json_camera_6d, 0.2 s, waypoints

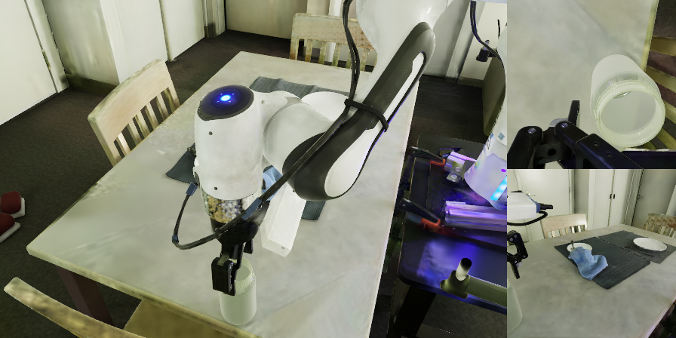R -26 182 699, 3 77 63, -32 61 -73, 88. Camera 703, 0 -78 -63
{"arm": {"position": [-0.026, 0.182, 0.699], "rotation": [0.948, 0.179, -0.262, -0.316, 0.610, -0.727], "gripper": 0.088}}

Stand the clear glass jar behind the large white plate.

{"arm": {"position": [-0.028, 0.182, 0.701], "rotation": [0.948, 0.195, -0.250, -0.318, 0.598, -0.736], "gripper": 0.088}}
